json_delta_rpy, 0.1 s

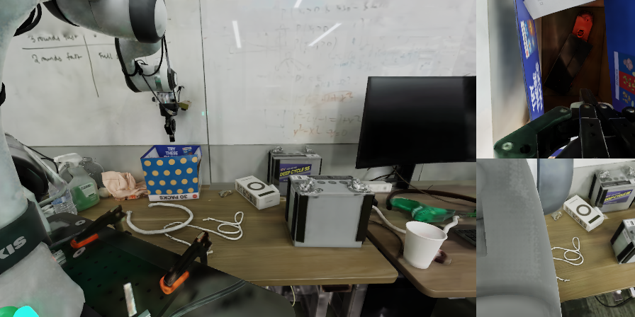R 675 416 290, 4 3 -100, -85 -53 -5, 0. Camera -10 -283 492, 85 43 -31, 44 -90 -1

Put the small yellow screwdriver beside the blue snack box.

{"arm": {"position": {"x": 0.2, "y": 0.4, "z": -0.4}}}
